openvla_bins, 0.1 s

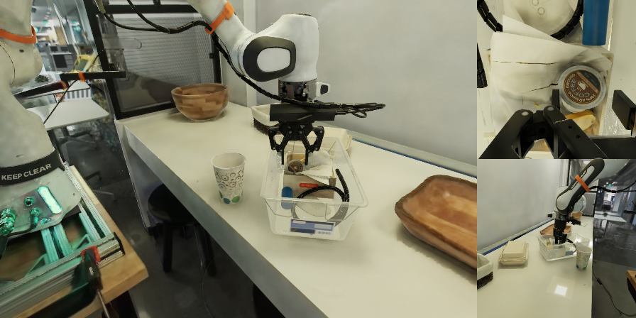R 152 5 686, 7 89 46, -98 -2 20, 58. Camera 410, -5 -89 -46

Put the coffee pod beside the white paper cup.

128 128 128 128 128 128 167
